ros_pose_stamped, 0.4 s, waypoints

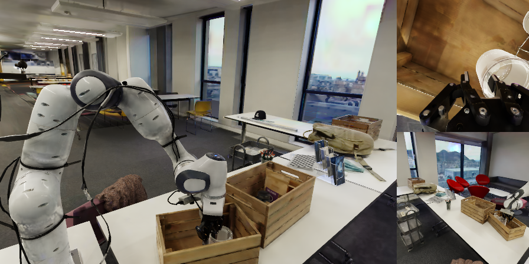R 490 -188 87, -2 0 -100, 99 12 -2, 39. Camera 22 -729 705, 57 78 -26, 81 -59 3
pose: {position: {x: 0.4900, y: -0.1882, z: 0.0869}, orientation: {x: -0.663, y: -0.748, z: 0.007, w: 0.009}}
gripper: {position: 0.0394}

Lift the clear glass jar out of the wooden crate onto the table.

pose: {position: {x: 0.4994, y: -0.1912, z: 0.0798}, orientation: {x: -0.660, y: -0.751, z: 0.000, w: 0.002}}
gripper: {position: 0.0000}
